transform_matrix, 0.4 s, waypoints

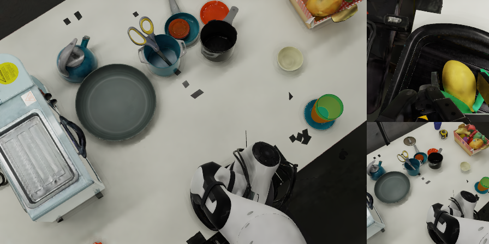R 302 -173 34, -7 37 -93, 98 20 1, 48. Camera 315 -61 1281, 19 -14 -97, -60 -80 0
matrix: -0.185 0.981 -0.065 0.302 0.910 0.196 0.366 -0.173 0.372 0.009 -0.928 0.034; gripper: 0.048

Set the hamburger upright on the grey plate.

matrix: -0.190 0.979 -0.074 0.308 0.908 0.204 0.367 -0.164 0.374 0.002 -0.927 0.067
